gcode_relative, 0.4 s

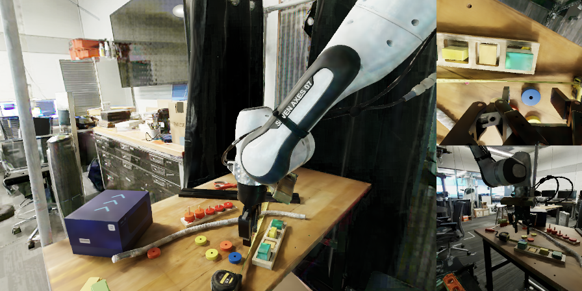R 441 38 76, 3 -1 -100, -40 92 -2, 54. Camera 93 461 471, 71 -65 -25, -68 -73 -5

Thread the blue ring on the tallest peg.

G91 G1 X11.3 Y10.8 Z-11.2 A0.1 B0.1 C1.2 S53.5
